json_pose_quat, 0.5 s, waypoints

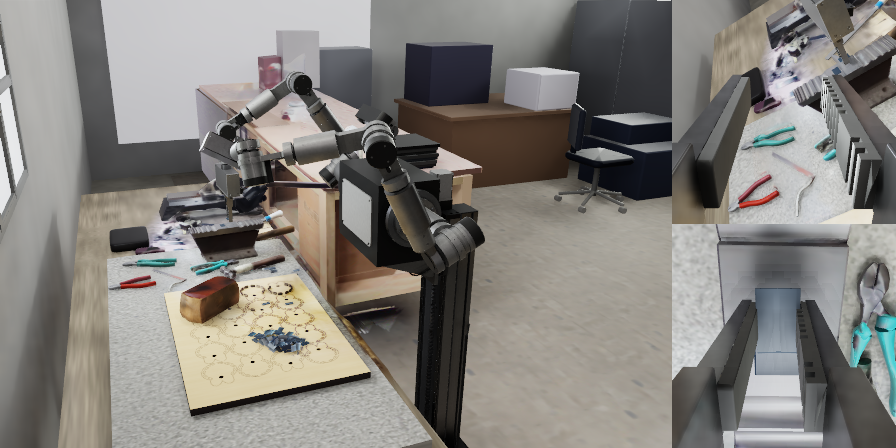R 453 -463 139, 0 0 -100, -6 100 0, 14. L 522 -56 438, 0 -94 -34, -86 17 -47, 28. Base. Head 0 51. Camera 795 1514 835, -33 -88 -34, -94 35 0
{"right": {"position": [0.453, -0.463, 0.139], "rotation": [0.000, 0.032, -0.999, -0.002], "gripper": 0.014}, "left": {"position": [0.522, -0.056, 0.438], "rotation": [0.288, 0.408, -0.710, 0.496], "gripper": 0.028}, "base": [0.000, 0.000, 0.000], "head": [0.000, 0.899]}

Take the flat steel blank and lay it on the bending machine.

{"right": {"position": [0.453, -0.464, 0.126], "rotation": [0.001, 0.032, -0.999, -0.003], "gripper": 0.001}, "left": {"gripper": 0.026}, "head": [0.000, 0.897]}
